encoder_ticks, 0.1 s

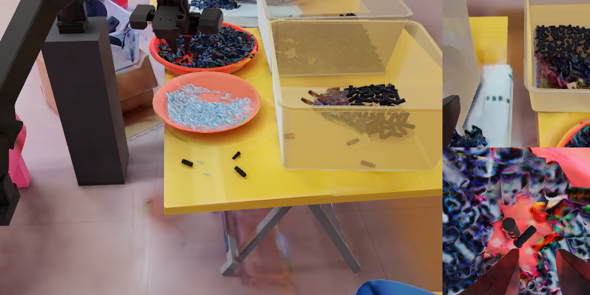R joints 57 141 123 -65 0 162, 272 117 34, 6 11 -99, -96 26 -3, 21. L joints 0 68 74 -44 -1 0, 349 316 304, 79 2 -62, 2 -100 -1, 86. Camera 308 -787 499, 4 77 -64, 100 -6 0
2701,3648,3447,1307,2043,3896,21,2053,2826,2895,1545,2039,2053,86

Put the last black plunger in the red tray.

2693,3626,3429,1303,2042,3889,22,2053,2826,2895,1545,2039,2053,86
